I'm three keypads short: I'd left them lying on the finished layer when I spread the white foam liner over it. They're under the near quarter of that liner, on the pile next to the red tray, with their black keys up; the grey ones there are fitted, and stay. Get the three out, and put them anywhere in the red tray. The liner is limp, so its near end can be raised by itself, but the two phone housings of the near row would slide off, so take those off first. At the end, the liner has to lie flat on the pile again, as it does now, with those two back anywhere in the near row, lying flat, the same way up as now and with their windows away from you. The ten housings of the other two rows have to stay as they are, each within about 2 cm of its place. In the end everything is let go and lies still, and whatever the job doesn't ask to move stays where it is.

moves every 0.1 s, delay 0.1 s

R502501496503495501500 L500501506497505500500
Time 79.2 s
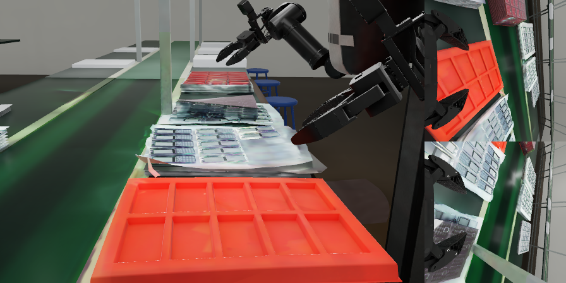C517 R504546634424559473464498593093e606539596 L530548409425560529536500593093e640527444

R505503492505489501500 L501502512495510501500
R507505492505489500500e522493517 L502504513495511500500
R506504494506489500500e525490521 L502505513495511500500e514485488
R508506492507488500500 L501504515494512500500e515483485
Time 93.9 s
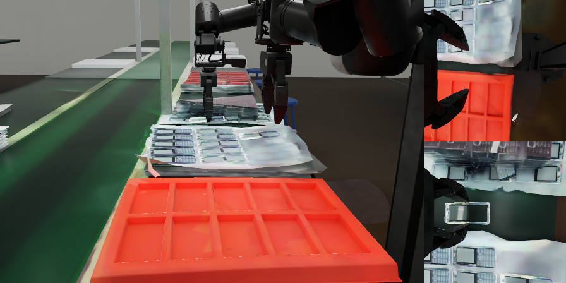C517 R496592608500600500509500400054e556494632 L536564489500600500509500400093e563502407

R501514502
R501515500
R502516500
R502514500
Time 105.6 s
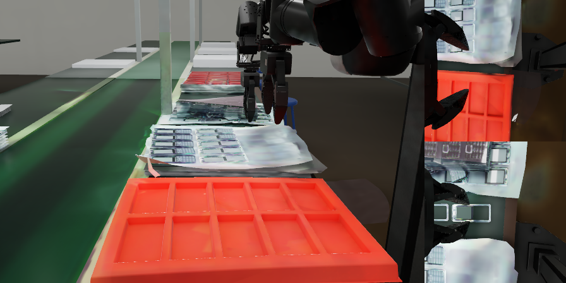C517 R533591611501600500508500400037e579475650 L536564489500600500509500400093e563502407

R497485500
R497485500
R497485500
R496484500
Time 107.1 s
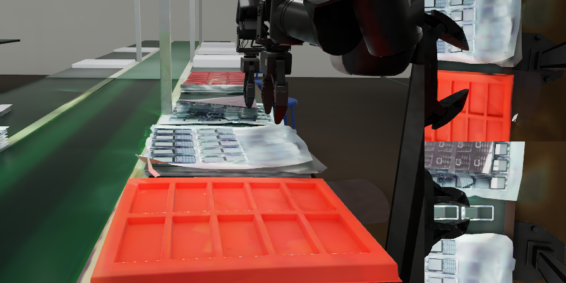C517 R532580611500600500508500400030e583472651 L536564489500600500509500400093e563502407

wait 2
R506502491497501498500e498501500
R521509467489504493500e497504499
R541514436478509486500e495509498
R558512412470515479500e495513497
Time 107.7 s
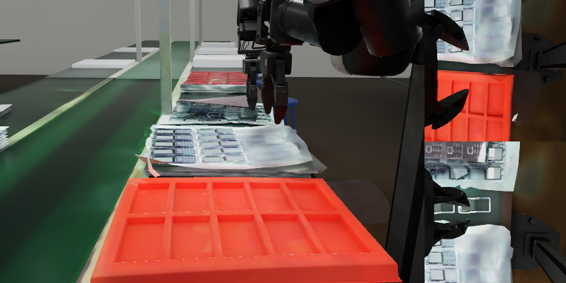C517 R537581601506599487503487401030e582473651 L536564489500600500509500400093e563502407

R562504400467522475500e495516497
R557494398466528473500e497519496
R546487406468532471500e498521496
R531488421473535470500e500523495
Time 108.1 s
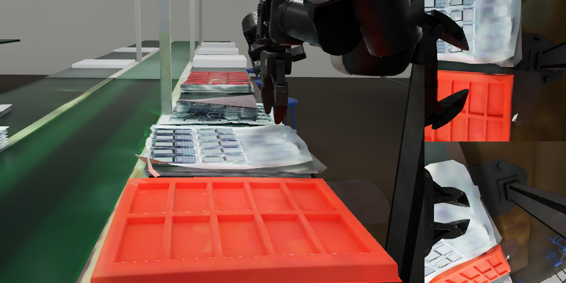C517 R557580560522574436458448425030e581479650 L536564489500600500509500400093e563502407

R517495440479537471500e502522495
R510505460486535474500e504520496
R508514477492530478500e505517496
R508515487496522482500e505513497
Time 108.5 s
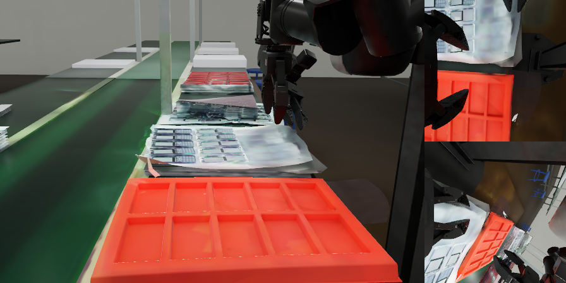C517 R561578538505548412415456471030e582487648 L536564489500600500509500400093e563502407

R508512494499512489500e504508498
R504505498500505496500e502503499
R501500498
hold
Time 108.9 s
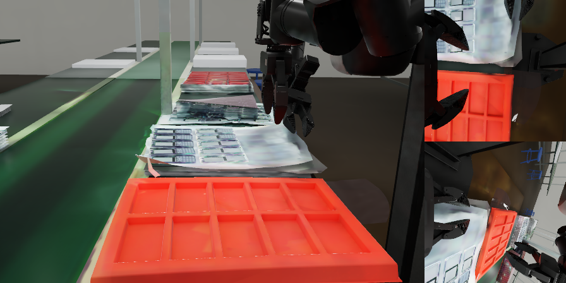C517 R563582535494545411405470491030e583490647 L536564489500600500509500400093e563502407

hold
hold
R501505499 L506501498501500499469
R501512500 L512501496503501498469
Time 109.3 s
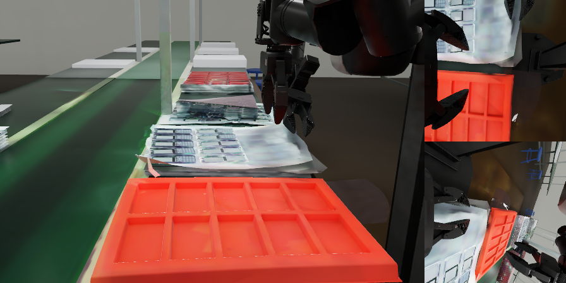C517 R563582535494545411405470491030e583490647 L536564489500600500509500400093e563502407

R502515501 L515502496503501498475
R502515500 L514502495503500498490
R502514500 L513502496503500498500e508486489
R502512500 L511501496502500499500e505486490
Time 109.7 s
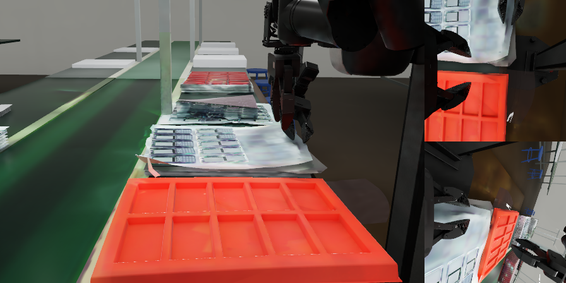C517 R562588535493545411405470492030e581494645 L541565487503600505509505401063e568499403

R502508500 L510501496502501499500
R502504500 L510501497
R501502500 L509501497502500499500
R501501500499500500470 L509502499
